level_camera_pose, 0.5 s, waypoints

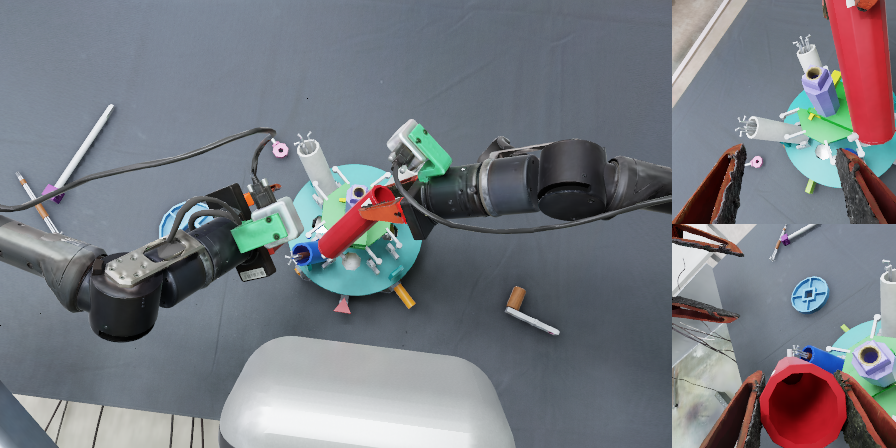R 51 708 217, -80 59 8, 46 53 72, 34. L -68 711 211, 57 61 55, 39 40 -83, 47. Camera 1027, 0 96 26, 100 0 0
R513677304420559508546553572034 L483678303557561555539540417047

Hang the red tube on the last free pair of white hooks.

R516680302422562506542546578020 L476682304554566552531542415048
